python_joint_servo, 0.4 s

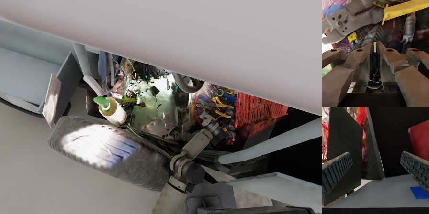R joints 112 54 93 116 137 -59 -121, 256 -519 344, 56 0 -83, -51 -78 -35, 76. L joints -15 122 -143 24 50 57 -5, 605 38 27, 38 -29 -88, -71 -70 -7, 4. Camera 175 433 1329, 36 -8 -93, -7 -100 6
right.servo_j([1.949, 0.935, 1.623, 2.022, 2.387, -1.031, -2.118])
right.gripper.move(0.076)
left.servo_j([-0.258, 2.123, -2.490, 0.427, 0.876, 0.990, -0.094])
left.gripper.move(0.004)

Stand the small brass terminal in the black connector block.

left.servo_j([-0.410, 1.992, -2.408, 1.003, 1.164, 0.590, -0.696])
left.gripper.move(0.000)
